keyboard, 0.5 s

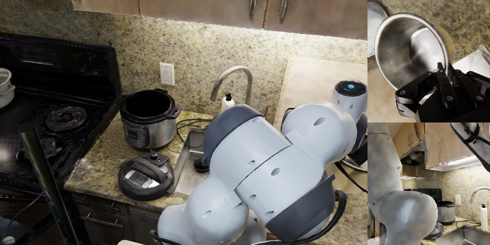R 510 710 703, 32 92 22, -80 39 -47, 9. Camera 1098, 0 62 78, 100 0 0

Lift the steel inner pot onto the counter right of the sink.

> d5 f67 s1 e2 x9
